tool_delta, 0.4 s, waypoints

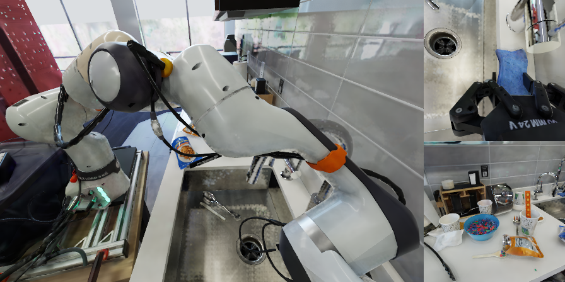R 271 535 190, 31 81 50, 94 -34 -2, 56. Camera 715, -2 55 83, 100 4 0

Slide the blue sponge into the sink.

R500476485501499500503
